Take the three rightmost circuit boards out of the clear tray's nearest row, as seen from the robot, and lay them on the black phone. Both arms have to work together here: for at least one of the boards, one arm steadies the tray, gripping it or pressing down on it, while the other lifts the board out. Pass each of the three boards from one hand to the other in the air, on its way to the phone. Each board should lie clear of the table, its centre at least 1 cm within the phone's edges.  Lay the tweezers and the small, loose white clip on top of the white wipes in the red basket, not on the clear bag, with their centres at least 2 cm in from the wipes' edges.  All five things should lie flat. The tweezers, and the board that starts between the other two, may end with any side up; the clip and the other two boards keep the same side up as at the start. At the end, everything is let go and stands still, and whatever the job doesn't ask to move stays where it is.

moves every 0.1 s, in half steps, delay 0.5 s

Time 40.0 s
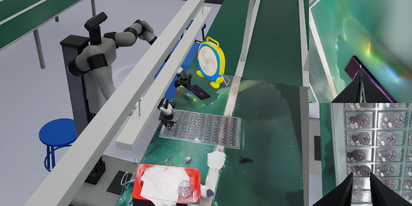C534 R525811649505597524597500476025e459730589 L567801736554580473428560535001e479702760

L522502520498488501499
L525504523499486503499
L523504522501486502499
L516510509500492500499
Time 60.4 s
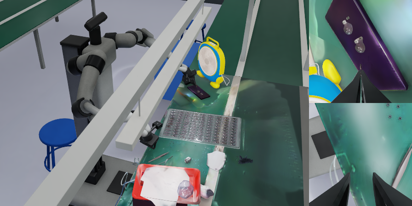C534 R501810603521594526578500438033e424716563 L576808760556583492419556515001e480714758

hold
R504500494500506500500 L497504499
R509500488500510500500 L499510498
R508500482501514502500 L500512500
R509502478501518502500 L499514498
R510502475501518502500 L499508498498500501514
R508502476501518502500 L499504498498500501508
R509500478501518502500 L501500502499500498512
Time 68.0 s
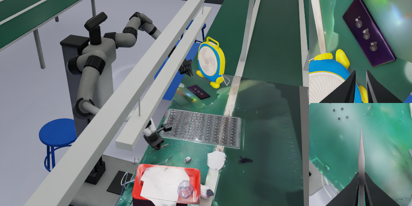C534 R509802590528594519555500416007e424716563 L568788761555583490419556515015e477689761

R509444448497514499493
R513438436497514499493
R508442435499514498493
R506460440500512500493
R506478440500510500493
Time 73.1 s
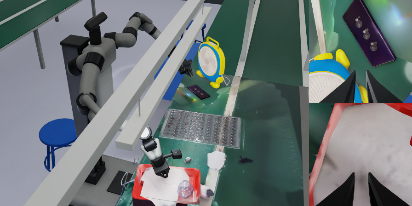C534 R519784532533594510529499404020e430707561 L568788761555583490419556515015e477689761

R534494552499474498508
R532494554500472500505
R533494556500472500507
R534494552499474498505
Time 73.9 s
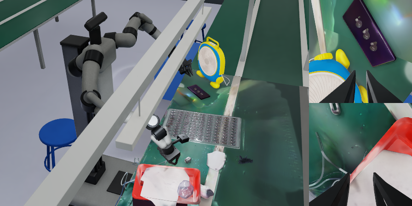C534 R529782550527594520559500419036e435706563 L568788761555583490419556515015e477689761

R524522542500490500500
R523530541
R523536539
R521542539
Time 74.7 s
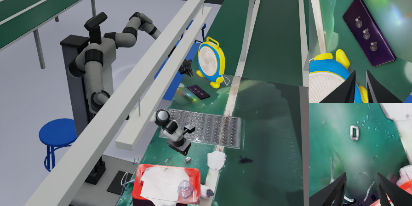C534 R540787567523594525575499433045e445711568 L568788761555583490419556515015e477689761

R511528524
R507524514
R507520508
R505520507
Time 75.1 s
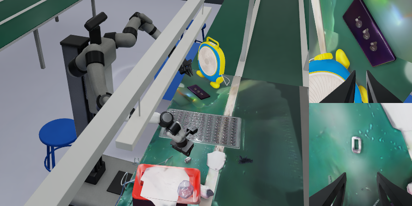C534 R544795574523594525575499434045e449716572 L568788761555583490419556515015e477689761

R507514508
R508510505
R505508502
R504510501
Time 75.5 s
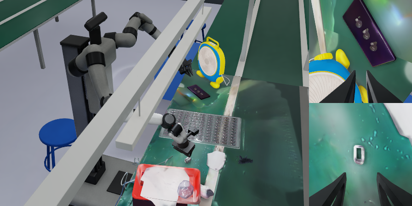C534 R545801578522594525575500433045e452719575 L568788761555583490419556515015e477689761

R504510501
R503510503
R503508503
R503504501
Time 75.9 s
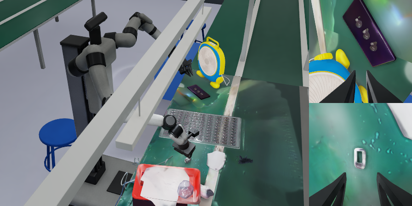C534 R546803579522594525575500434045e454721577 L568788761555583490419556515015e477689761

hold
hold
hold
R503506503
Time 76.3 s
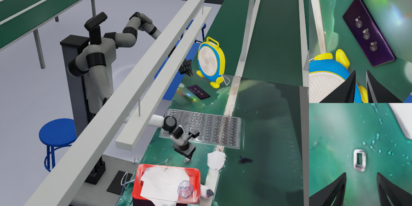C534 R547805580522594525575500434045e454722577 L568788761555583490419556515015e477689761

R505514507
R504524511
R505528513502502499500
R505528513
R504526511
R506524511
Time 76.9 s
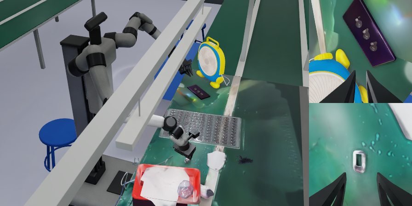C534 R547806580523594525575500433045e455723579 L568788761555583490419556515015e477689761

R508524510
R505520509
R505516507
R503508503500500500485
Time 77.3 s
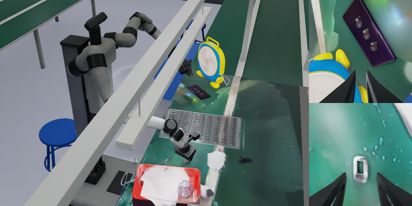C534 R548812582523594525574500433045e457726582 L568788761555583490419556515015e477689761

R501502502500500500485
R501500502500500500476
R501500502500500500485
R501500502500500500493
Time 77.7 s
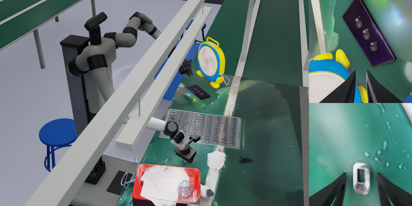C534 R549816583523594525574500433042e459727584 L568788761555583490419556515015e477689761

R500500500500500500493
R500494500500500500493
R499486498
R500458500
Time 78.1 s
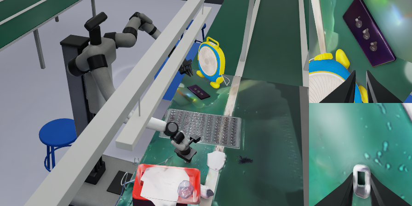C534 R549816583523594525574500433022e459727584 L568788761555583490419556515015e477689761

R499438496
R503426490
R501430491
R497462492
R496490495
R495500498
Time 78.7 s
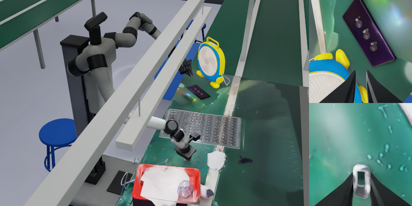C534 R549810585523594526574500433022e458725582 L568788761555583490419556515015e477689761

R494502500
R494502500
R493504498
R496502499
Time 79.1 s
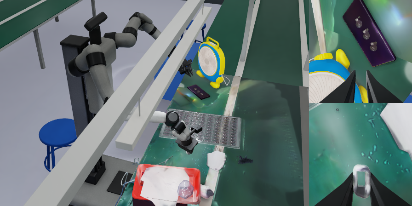C534 R551800583525594525574499433022e456721578 L568788761555583490419556515015e477689761

hold
hold
hold
hold
R495490493
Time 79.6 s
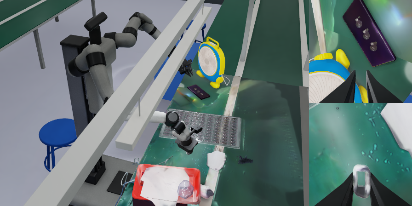C534 R550800583524594525574499433022e455721578 L568788761555583490419556515015e477689761

R491482486
R483460466
R478442451
R478430438
R475430437496504499490
R474450441497508499490
R475468443497510499490
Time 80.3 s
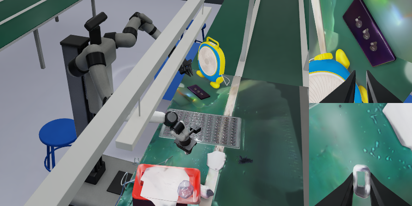C534 R547798582522594527574501433022e453718575 L568788761555583490419556515015e477689761

R473486444497514499490
R474494446499516498490
R475498448499516498490
R474500446497516499490
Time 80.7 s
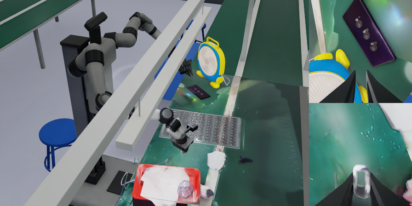C534 R541786569523594525572501431022e446712569 L568788761555583490419556515015e477689761

R475500448497516499490
R475498448499516498490
R475498448499516498490
R474498446497516499490
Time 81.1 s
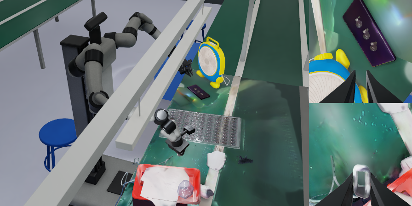C534 R535785560525594523565501424022e441709566 L568788761555583490419556515015e477689761

R475498448497518499490
R475498448497518499490
R474500446497516499490
R474500446497516499490
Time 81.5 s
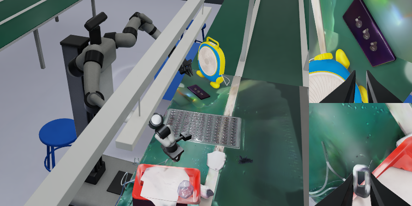C534 R530785551528594520557501418022e436708563 L568788761555583490419556515015e477689761

R473500444497516499490
R471500443498518501490
R473500442498518501490
R473498444497516499490
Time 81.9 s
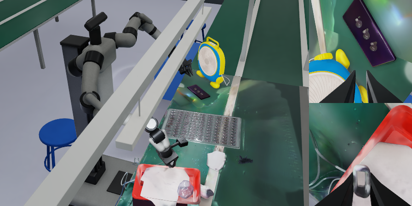C534 R524785541530594517547501412022e432707562 L568788761555583490419556515015e477689761

R473500444499516498490
R471500444497518499490
R472500446497516499490
R475498448499516498490
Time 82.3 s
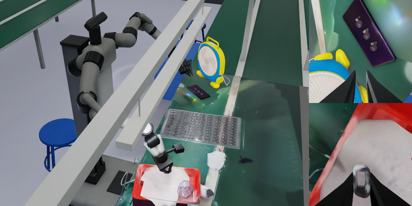C534 R518785530531594513536501407022e429707561 L568788761555583490419556515015e477689761

R483500464499512498490
R487502471497508499490
R488506468497508499490
R489504470497508499490
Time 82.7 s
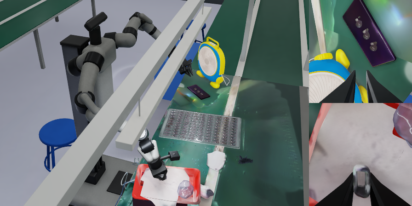C534 R513785522532594509527501404022e428706560 L568788761555583490419556515015e477689761

R493512481
R500516487
R497516486
R501512491
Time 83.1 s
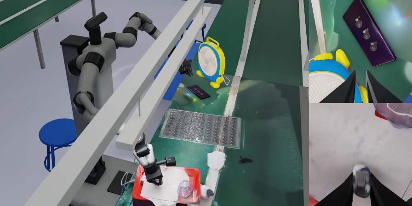C534 R508786514533594507519500402022e427707560 L568788761555583490419556515015e477689761

R502510495
R502506495499502498490
R502506495
R502508495
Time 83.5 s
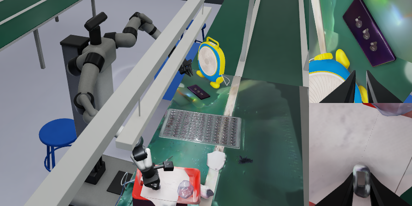C534 R507788511533594505517500401022e428708560 L568788761555583490419556515015e477689761

R502510495
R502508495
R504502494
R505498496
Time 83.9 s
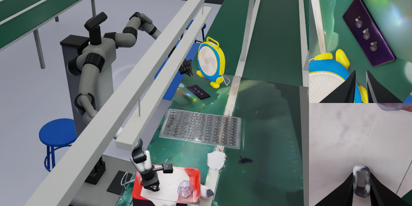C534 R506790510533594505516500401022e428709561 L568788761555583490419556515015e477689761

R506498498
R506498498
R505498496
R506498498
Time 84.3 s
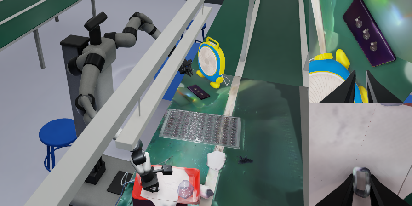C534 R506792510533594505516500401022e428710561 L568788761555583490419556515015e477689761

hold
hold
hold
hold
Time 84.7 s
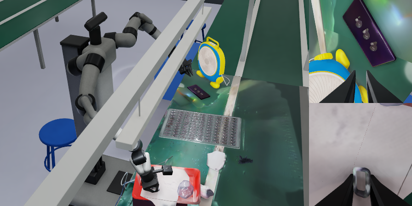C534 R506792510533594505516500401022e429710561 L568788761555583490419556515015e477689761

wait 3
R499500498500500500517
R499498498500500500517
R497500499500500500512
hold
R498490501
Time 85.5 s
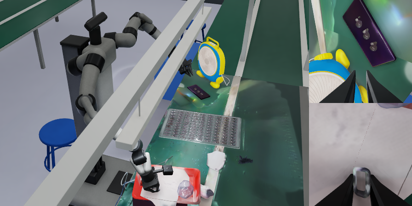C534 R506792510533594505516500401022e429710561 L568788761555583490419556515015e477689761

R498480501
R491464499
R489454498
R487430494
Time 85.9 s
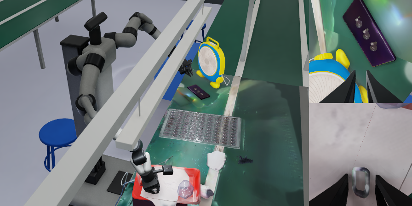C534 R507792510534594505516500401036e428710561 L568788761555583490419556515015e477689761

R485414495
R488418496
R490434495
R491468499
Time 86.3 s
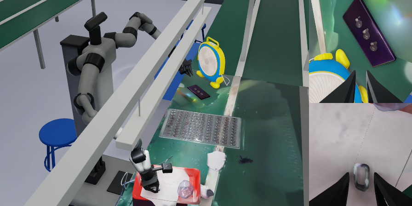C534 R506786510534594505516500401036e426706560 L568788761555583490419556515015e477689761

R495492504
R496504506
R496504506
R498502505
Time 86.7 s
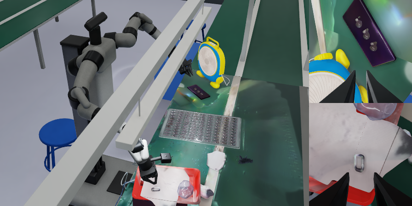C534 R504770508535594504516498401036e422698559 L568788761555583490419556515015e477689761

R498504505
R497502503
hold
hold
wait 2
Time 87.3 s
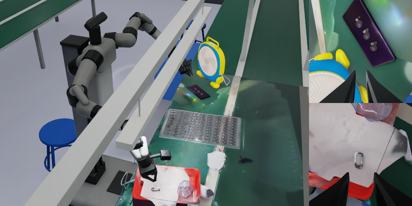C534 R504769508534594504516499401036e421696558 L568788761555583490419556515015e477689761

hold
hold
hold
hold
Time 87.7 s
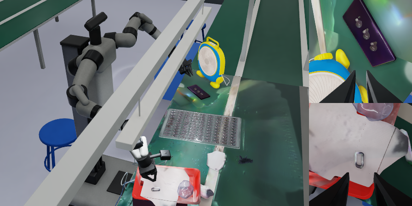C534 R504769509534594504516499401036e421696558 L568788761555583490419556515015e477689761

hold
hold
hold
hold
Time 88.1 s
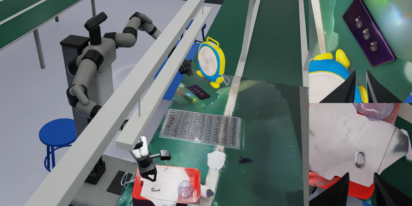C534 R504769509534594505516499401036e421696558 L568788761555583490419556515015e477689761

hold
hold
hold
hold
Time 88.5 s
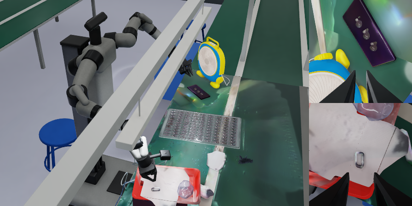C534 R504769509534594505516499401036e421696558 L568788761555583490419556515015e477689761

done
